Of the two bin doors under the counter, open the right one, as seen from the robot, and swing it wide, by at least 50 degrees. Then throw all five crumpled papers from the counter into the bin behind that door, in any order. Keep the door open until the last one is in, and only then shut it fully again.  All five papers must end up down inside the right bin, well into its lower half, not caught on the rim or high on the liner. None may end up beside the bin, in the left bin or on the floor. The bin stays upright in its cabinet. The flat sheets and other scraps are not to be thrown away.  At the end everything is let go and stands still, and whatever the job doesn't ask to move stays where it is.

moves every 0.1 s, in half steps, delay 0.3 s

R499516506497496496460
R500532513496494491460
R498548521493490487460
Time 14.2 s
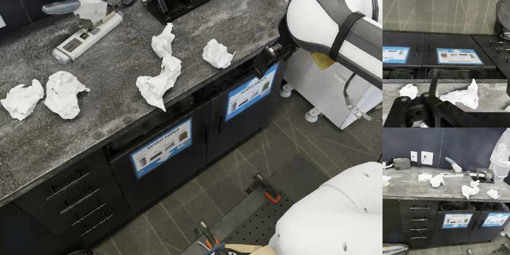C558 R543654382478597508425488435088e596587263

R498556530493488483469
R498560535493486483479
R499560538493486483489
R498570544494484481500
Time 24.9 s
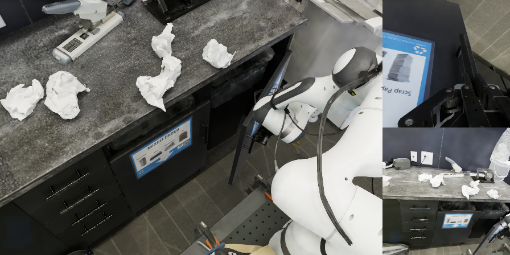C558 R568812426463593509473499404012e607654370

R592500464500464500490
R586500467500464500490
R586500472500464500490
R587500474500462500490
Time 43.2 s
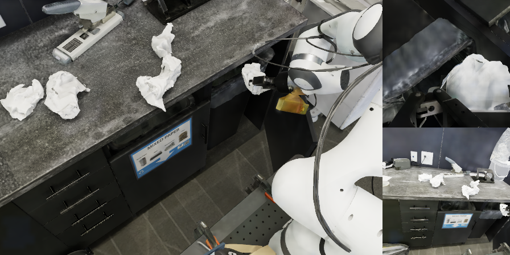C558 R557757455441565548420443478067e600619364

R493540568515512501490
R485538573518510500490
R477532580521510502490
R470528595528510503490
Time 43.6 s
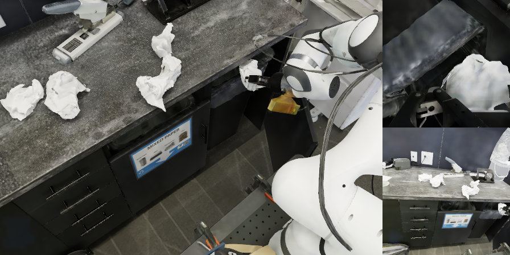C558 R556763465443558558420444477067e602630368

R476522575521508502490
R472518578524506501490
R469514583527504500490
R464508594531504500490
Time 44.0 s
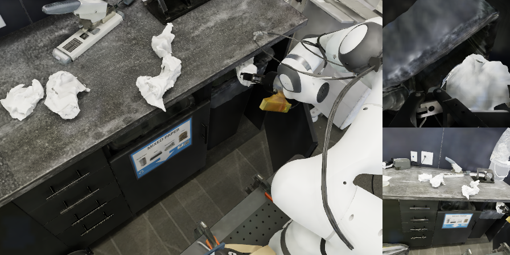C558 R552767475444551565420447473067e600640372

R472508573524504501490
R468510573525502499490
R468506573525502499490
R466504577526502497490
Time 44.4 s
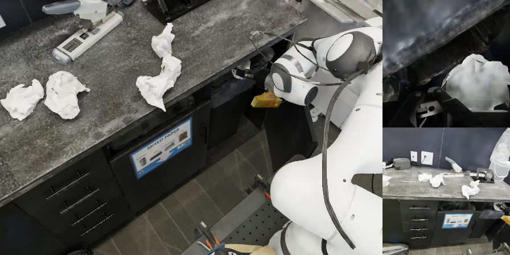C558 R546768486444542572420451466067e597649374

R468504571524502497490
R480506553517502497490
R485504544514502498490
R492502538512502499490
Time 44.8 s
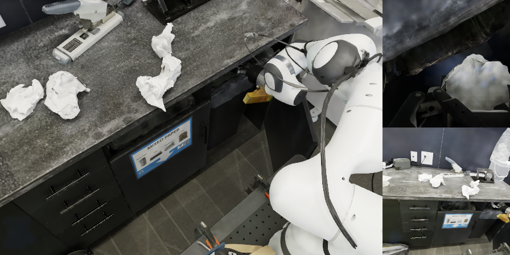C558 R540768495444533576420456460067e592656376

R493500537512502499490e465526507
R492500534510500498490e462522508
R490500529509500500490
R488498528507500499490
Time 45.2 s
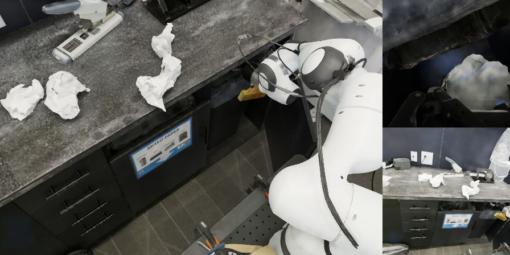C558 R537768500444529577420460456067e587662377

R492498525506502501490
R495500524505502503490
R498500521
R501502516e479512503
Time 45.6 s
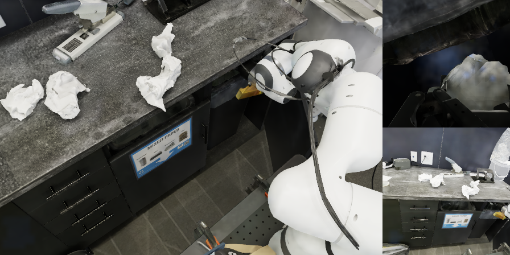C558 R535768502443526578420463454067e584664378

R504502511e483506503
R504502509501502503522
R504498506499502502522
R505498507498502504522
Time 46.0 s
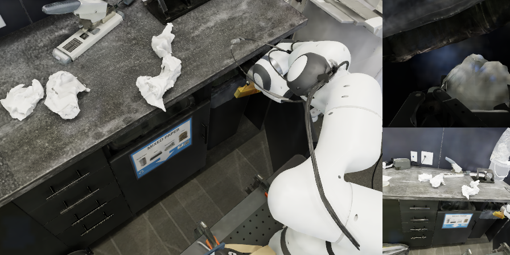C558 R534768504443524578419465452067e582666378

R506498505498502504514
R504500502498502504505
hold
hold
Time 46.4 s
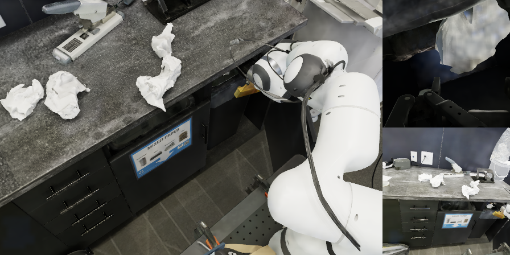C558 R534768505443524579419464453088e580666379

hold
hold
hold
hold
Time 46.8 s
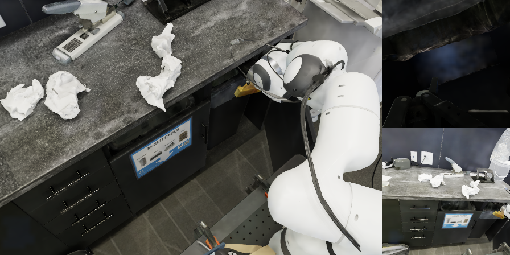C558 R535768505443524579419463453088e580666379

hold
hold
hold
hold
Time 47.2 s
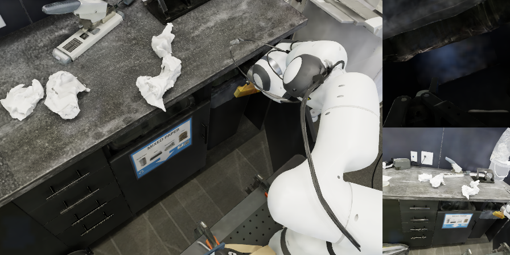C558 R535769505443524579419463454088e581666379

hold
R510502485496496500500
R520506470489494499500
R525508454484492501500
R528506445482488500500
R529500438479486501500
R531496435478486500500
R534494419474484498500
R537492404470480498500
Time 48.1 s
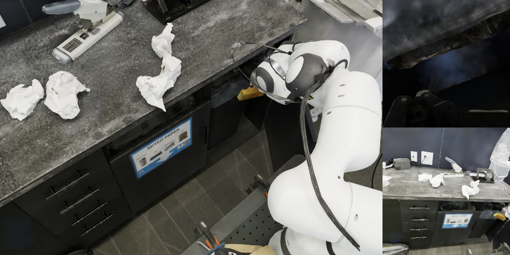C558 R539772501442529576421459455088e583663378

R538492398466480496500
R540484390463480497500e522390491
R537476387461480494500
R532472388462480494500
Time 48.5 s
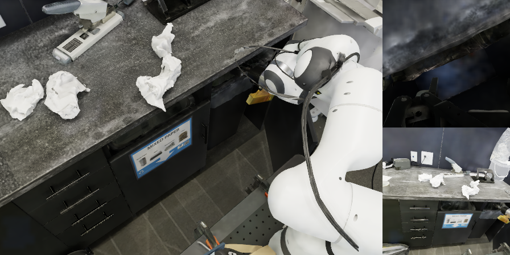C558 R544774492437537568423454455088e586656378

R524458387462480492500
R516448385460480491500
R510446391462480490500
R501424386456482485500
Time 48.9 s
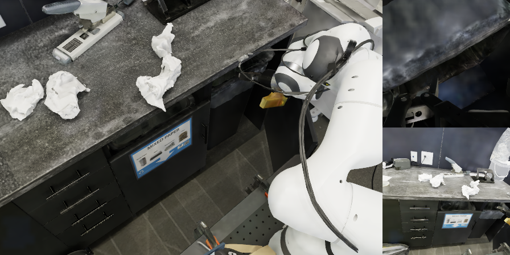C558 R551773480434549557426448458088e588645377

R493404380452484480500
R480378380449488477500
R471360384449490472500
R477390408463494475500
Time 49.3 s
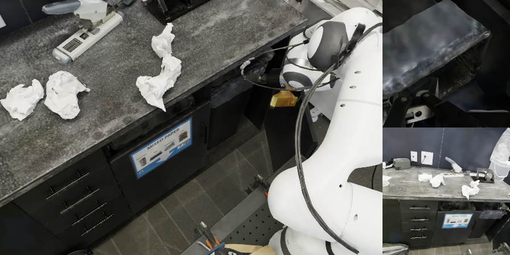C558 R553766468432561541427443463088e585630374

R472390410468496470500
R467394405469496469500
R456390397467496463500
R444378398470496458500
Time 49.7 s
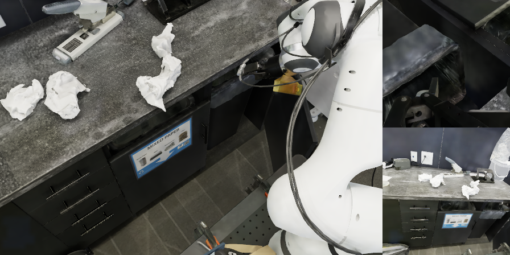C558 R548748458436573525423442472088e575611367

R430378400477494453500
R420382401484492452500
R424402410494494454500
R432422421498494459500
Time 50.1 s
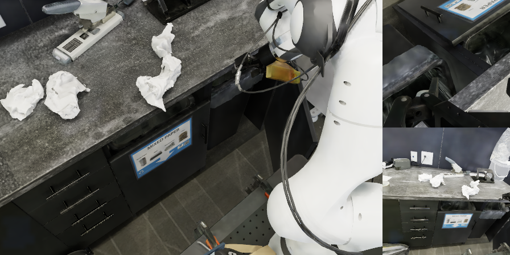C558 R539732447448585510416451479088e565597356

R444440429503494463500
R472462450505496473500
R469470455507496477500
R462474456508496475500
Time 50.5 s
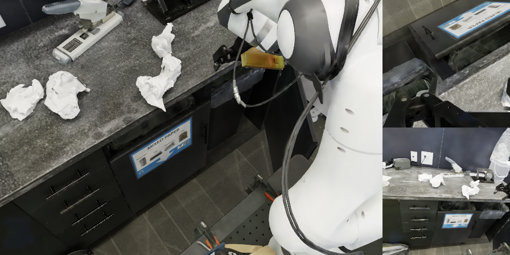C558 R524719437465594503408467478088e556586343

R447472453511496474500
R454474463510496480500
R444476460513496484500
R444478460513498484500
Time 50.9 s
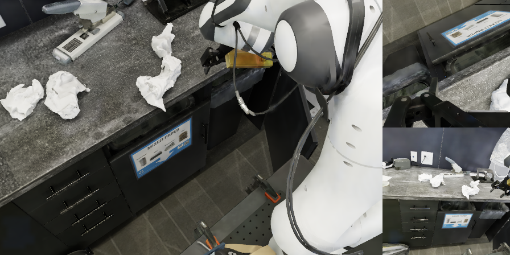C558 R519716432474596503406475477088e554583337

R437478457513498482500
R446482464513498487500
R440484463515498488500
R438486462516498490500
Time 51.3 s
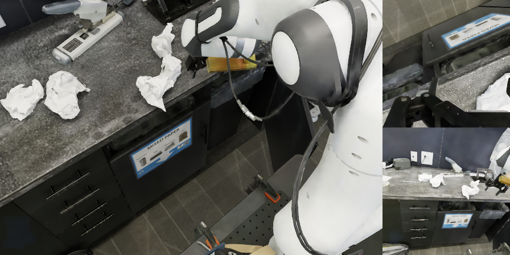C558 R508713426483598506404485477088e551581332

R430488458517498488500
R440490463515496492500
R436492463514498494500
R435494465514498494500
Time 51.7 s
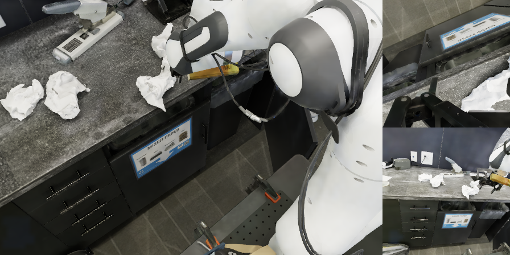C558 R498712421489599510403491477088e549580329

R435494465516498495500
R443494471515498496500
R450498475513496497500
R459500479512496499500
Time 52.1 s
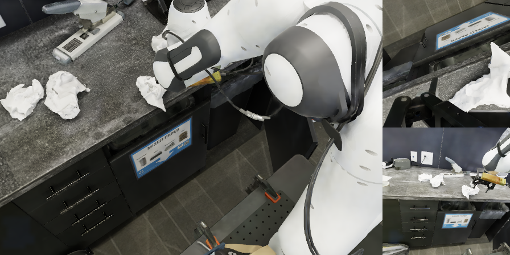C558 R488711415493599514402496478088e546580327

R463500484512496499500
R466502487511496501500
R468504488509496500500
R471504490509494500500
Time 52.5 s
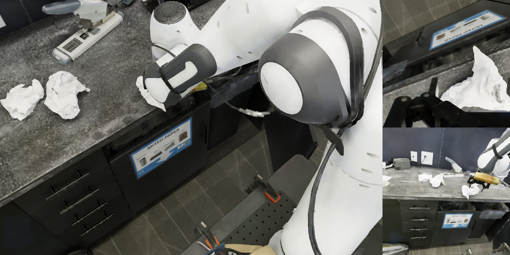C558 R481711412494598518402498479088e545580326

R473504491509494500500
R472504493509494500500
R471504492509494500500
R474504494506494501500
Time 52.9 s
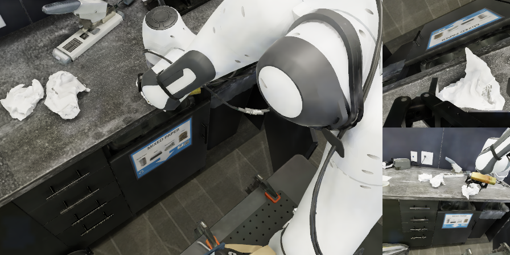C558 R478711410495598520402499480088e544580326

R479504498506494501500
R484504501506494501500
R485502504506494501500
R485502504506492501500
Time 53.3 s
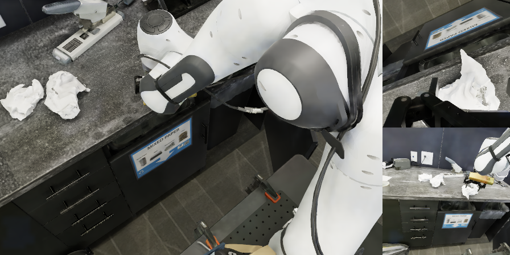C558 R477711409495598520402499481088e543580325

R485502504506492501500
R488504501504494500500
R491504500
R496502500
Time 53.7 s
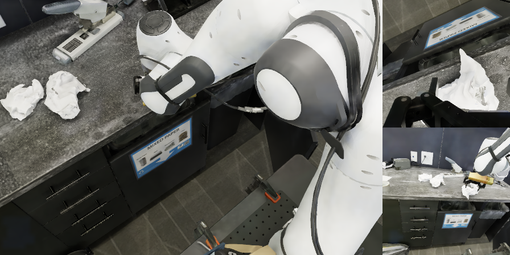C558 R476711409495598521402500480088e543580325

hold
hold
hold
R496526507
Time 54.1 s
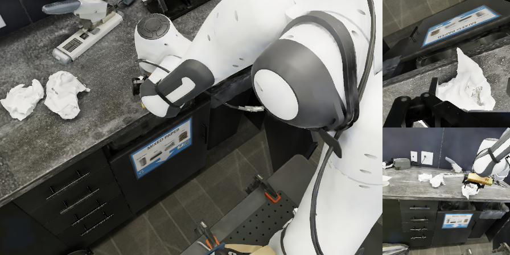C558 R475712409495597523403500478088e542581326

R492556516
R495556515
R494574521
R495582529
R495574529
R495570527
